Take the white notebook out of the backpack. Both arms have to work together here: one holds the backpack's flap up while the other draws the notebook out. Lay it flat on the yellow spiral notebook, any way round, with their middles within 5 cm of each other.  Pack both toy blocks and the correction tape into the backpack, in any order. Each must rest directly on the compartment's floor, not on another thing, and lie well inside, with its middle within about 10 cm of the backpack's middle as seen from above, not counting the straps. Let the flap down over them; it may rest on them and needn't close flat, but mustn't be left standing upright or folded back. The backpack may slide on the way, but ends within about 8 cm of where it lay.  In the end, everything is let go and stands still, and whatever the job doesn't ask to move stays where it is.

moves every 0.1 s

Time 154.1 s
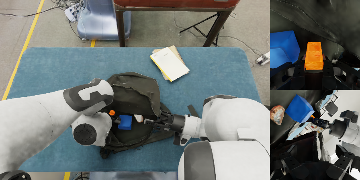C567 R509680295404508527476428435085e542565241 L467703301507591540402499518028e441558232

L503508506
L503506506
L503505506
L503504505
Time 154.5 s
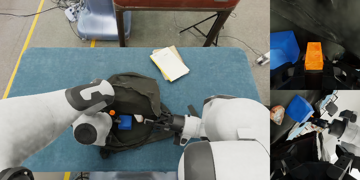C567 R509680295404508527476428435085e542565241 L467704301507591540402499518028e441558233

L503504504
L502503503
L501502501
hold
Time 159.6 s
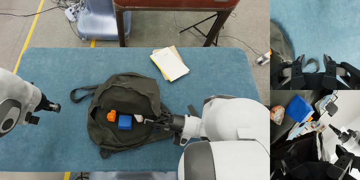C567 R509680295404508527476428435085e542565241 L409670300500600507402499518042e395557189

L500497497
L502499496
L502499497
L501499498
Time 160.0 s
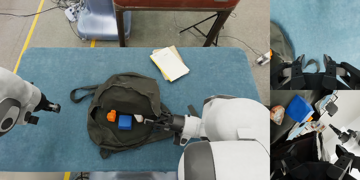C567 R509680295404508527476428435085e542565241 L409670299500600506402499518042e394557189

L500498499
L500498500
L500498500
hold
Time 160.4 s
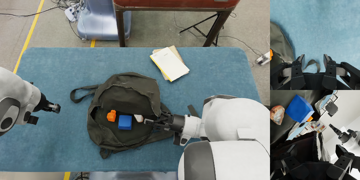C567 R509680295404508527476428435085e541565241 L409670299501600505402500519042e394557188

hold
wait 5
R499505498499501500500
R498510496498501500500
R498515494497502500500
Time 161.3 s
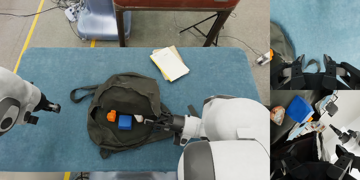C567 R509681295404509526476428435085e541566242 L410669299501600505402500519042e394557188

R497519492496503500500
R497520492496503500500
R496520492496504500500
R497520493496505501500
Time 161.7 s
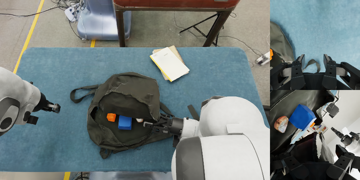C567 R509686292404511526474425438085e539568244 L409669299501600505402500519042e394557188

R497519493496505501500
R504515493497505501500
R511511493498505501500
R519505494499506501500
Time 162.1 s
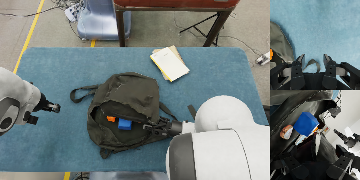C567 R510691290405514528472424442085e538570246 L409669299501600505402500519042e394557188

R525501493500507501500
R528499492501507502500
R530497490501506502500
R529496489501505503500e519501505
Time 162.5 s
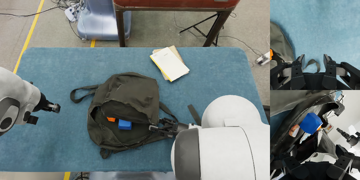C567 R517692289407515532468424443085e541570248 L409669299501600505402500519042e394557188

R528496489500505503500e519501505
R530492488500504502500
R532488487500504501500
R538478483499503499500
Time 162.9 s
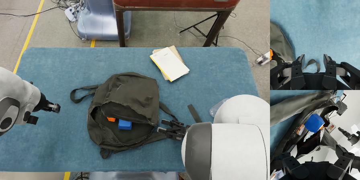C567 R527692287408518534465424445085e546569247 L409669299501600505402500519042e394557188

R541469481499502498500
R544461479498502497500
R544458480497502497500
R527466486497503499500
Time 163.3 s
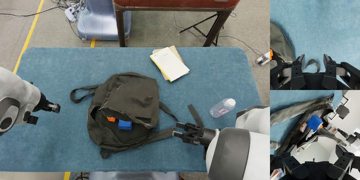C567 R542685281409524533461426446085e552563240 L409669299501600505402500519042e394557188

R509476492498503501500e523474457
R495486495499502502500
R490494495
R491497495498501502500
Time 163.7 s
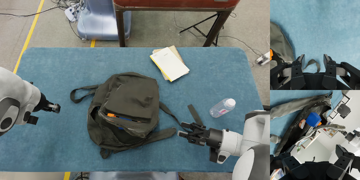C567 R545680281409524534460426446085e557558232 L409669299501600505402500519042e394557188

R493498496498501502500
R494498497
R497497499
R499498500
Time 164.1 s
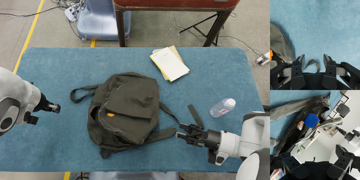C567 R543680280409524534461424447085e557557231 L409669299501600505402500519042e394557188

R501498501
R502499501
R502500501
R502501500
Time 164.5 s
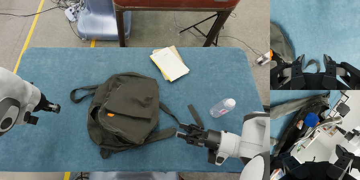C567 R543680280409523534461424448085e558557230 L409669299501600505402500519042e394557188

hold
hold
hold
hold
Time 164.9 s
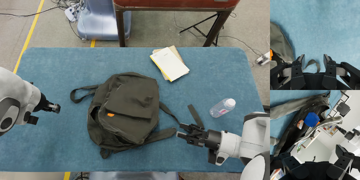C567 R543680280409523535461424448085e558557230 L409669299501600505402500519042e394557188

hold
hold
hold
hold
